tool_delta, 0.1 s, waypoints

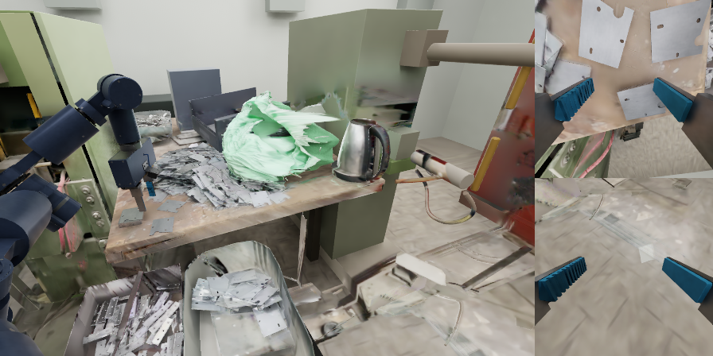R 669 916 171, 43 68 60, 82 -2 -57, 92. L -353 398 616, 2 100 -1, 5 -1 -100, 71. Base. Head 34 28. Camera 443, -1 48 88, 100 1 0

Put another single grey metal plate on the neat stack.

R500500500499500500499 L555475497500498535499 B500500500 E499500
